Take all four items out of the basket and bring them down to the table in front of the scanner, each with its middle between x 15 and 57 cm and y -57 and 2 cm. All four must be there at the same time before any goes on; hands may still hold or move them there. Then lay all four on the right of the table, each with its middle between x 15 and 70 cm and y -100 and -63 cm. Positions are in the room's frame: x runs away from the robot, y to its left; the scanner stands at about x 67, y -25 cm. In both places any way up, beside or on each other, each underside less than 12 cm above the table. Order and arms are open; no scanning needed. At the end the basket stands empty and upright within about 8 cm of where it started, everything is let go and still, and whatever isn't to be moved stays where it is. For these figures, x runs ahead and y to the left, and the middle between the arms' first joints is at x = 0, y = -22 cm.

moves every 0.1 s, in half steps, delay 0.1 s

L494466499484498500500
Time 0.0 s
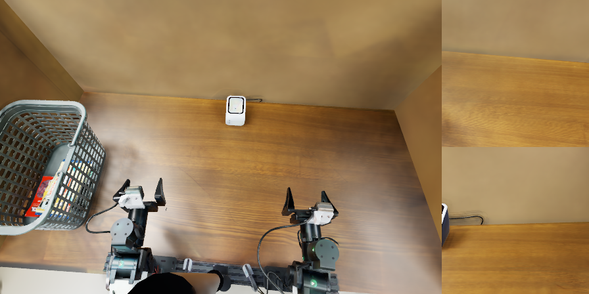C562 R568674305509497600600504491106 L437679316500508600600497501107

L486434497466496501500
L466376497452492501500
L453342497446490503500
L434338500450486503500
L418346504458484504500
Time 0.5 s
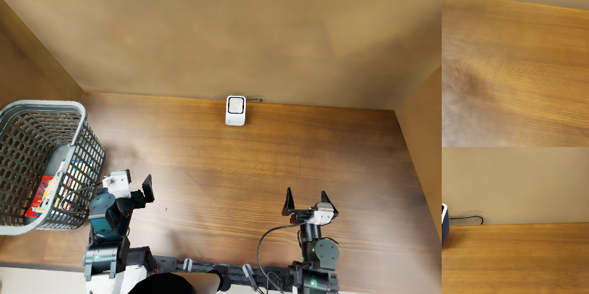C562 R568674305509497600600504491106 L428662313490551586599499512107

L392370505466480505500
L378388506471478507500
L364414503473480507500
L356430502473480507500
L349452501474480501500
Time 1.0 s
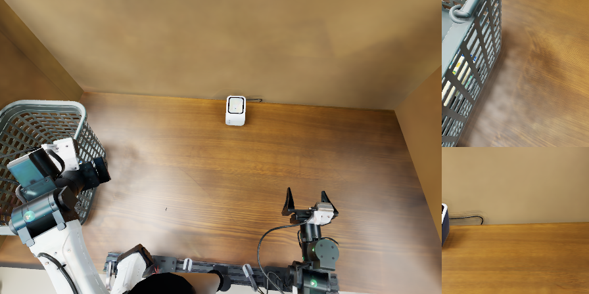C562 R568674305509497600600504491106 L400643312473575561593504536107

L345470501477478492500
L347480497483476490500
L349490499485476487500
L379496500489482489500
L404498501493486493500
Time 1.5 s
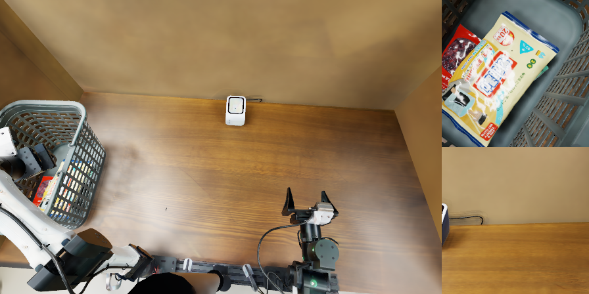C562 R568674305509497600600504491106 L367643311472587540584502554107

L448492499498494498500
L476488500
L494488499
L496490498
L496490498
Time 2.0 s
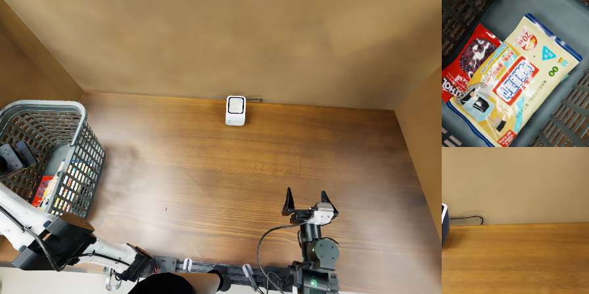C562 R568674305509497600600504491106 L361643312473588538582501557107

L496490498
L496494498
hold
hold
hold
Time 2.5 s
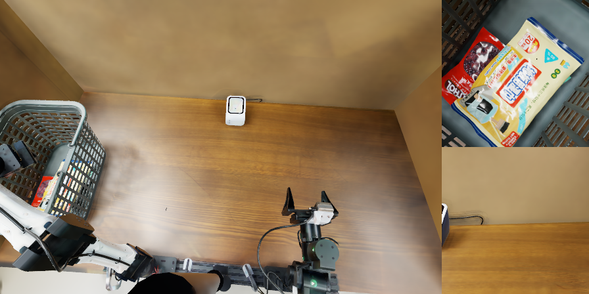C562 R568674305509497600600504491106 L361641311472588539583502556107

hold
hold
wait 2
L487520515496486498500
L475540531491470495500
L459570548483448492500
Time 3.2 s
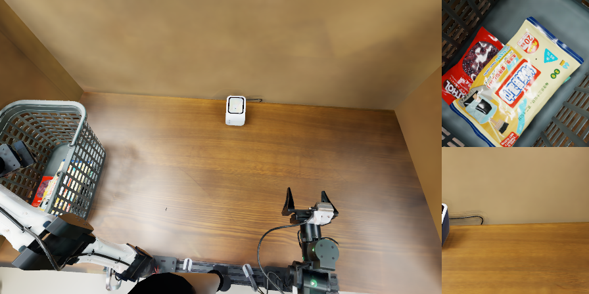C562 R568674305509497600600504491106 L359644313472589537581501559107

L452588561479432490500
L454600565477422492500
L460604560475418494500
L479612556476418496500
L493622555478422500500
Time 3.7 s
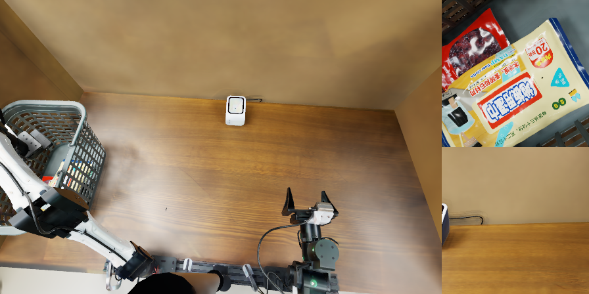C562 R568674305509497600600504491106 L353667328474596510553505585107

L505614546480428502500
L506600538482436504500
L500580522489454507500
L497564510495470511500
L498534498497484510500
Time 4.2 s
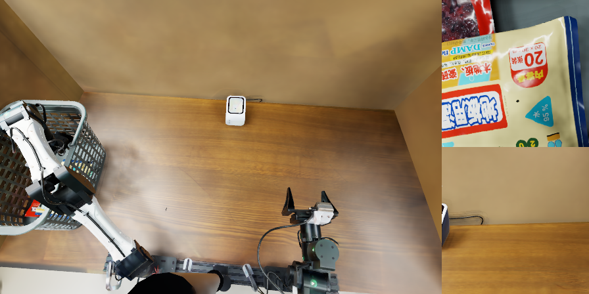C562 R568674305509497600600504491106 L354690337477597492524513596107

L505506491495490509500
L502478496499494512500
L500474498501496512500
L502474500501498512500
L502474500501498512500
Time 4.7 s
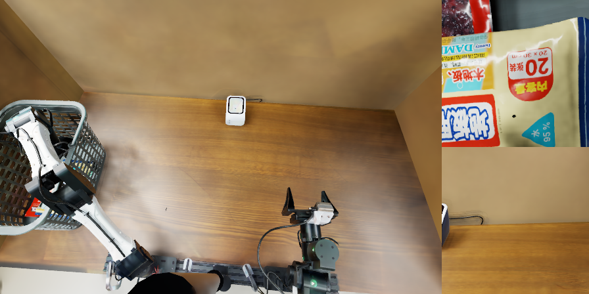C562 R568674305509497600600504491106 L354694336478597489520515597107

L502476500501500510500
L500484500501500506500
L498494498
hold
hold
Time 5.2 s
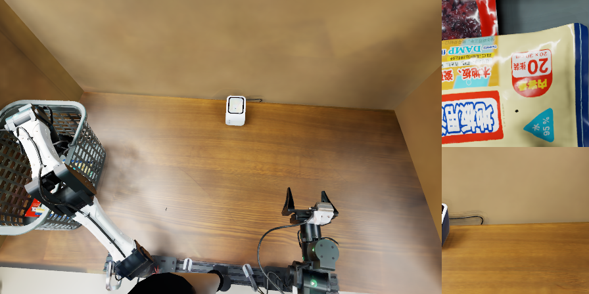C562 R568674305509497600600504491106 L354690336473596490520516597107

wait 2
L497526510
L492548521
L492568521490500499500
L497586512478500498500
L496590498474500499500
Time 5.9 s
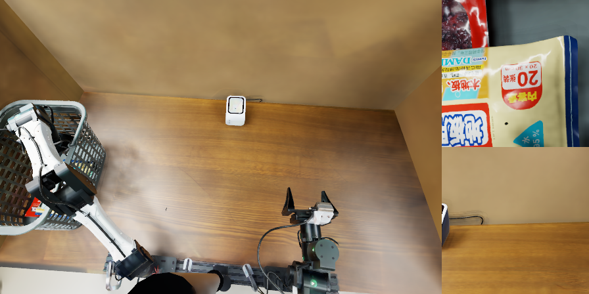C562 R568674305509497600600504491106 L353695339471595489519517597107

L490574483474500501500
L489548469478498502500
L488544463478498502500
L492544461476498500500
L490536463478500502500
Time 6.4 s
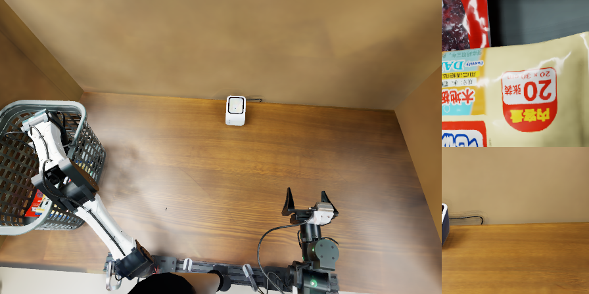C562 R568674305509497600600504491106 L352702335470593478519529594107

L492532463478500502500
L494532458476500500500
L495530452474500499500
L495530450474500499500
L498530456476500498500
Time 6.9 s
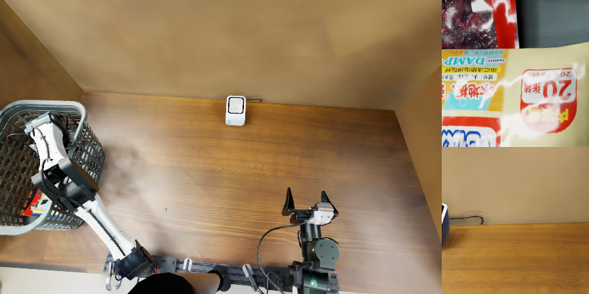C562 R568674305509497600600504491106 L351703332466589471518536591107

L500528464480498496500
L501528470483498494500
L501528472485498493500
L502528476487500493500
L502528476487500493500
